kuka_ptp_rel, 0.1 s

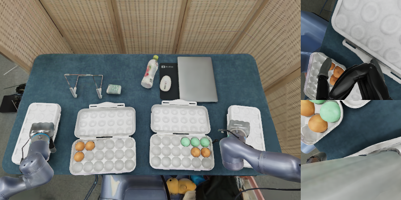R joints 55 -72 15 -101 35 71 -79, 331 -398 94, -33 3 -94, 76 -59 -28, 92, tips 3 71 140, 1 152 148, -17 76 98, -26 86 79, -42 85 69. L joints -19 -83 -53 -109 -11 79 122, 319 422 94, -26 -14 -96, 84 45 -29, 92, tips 19 72 139, 31 154 148, 33 79 88, 40 87 67, 56 85 58. Camera 225 -19 858, 36 -1 -93, 0 -100 1

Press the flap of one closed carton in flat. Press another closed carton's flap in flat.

R: PTP_REL {A1 0.17, A2 -2.01, A3 -0.27, A4 1.76, A5 -0.41, A6 0.26, A7 0.43}
R: GRIP(97.7)
L: PTP_REL {A1 -0.40, A2 -1.51, A3 0.92, A4 1.20, A5 1.29, A6 -0.05, A7 -0.48}
L: GRIP(98.0)
